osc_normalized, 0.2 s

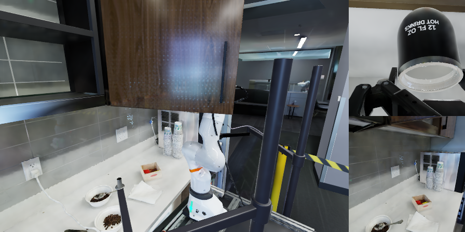R 492 -137 803, 56 7 -83, -13 99 0, 80. Camera -380 715 771, 60 -76 -25, -79 -62 0

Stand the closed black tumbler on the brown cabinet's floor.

[0.185, 0.025, -0.068, 0.000, 0.000, 0.000, 0.04]
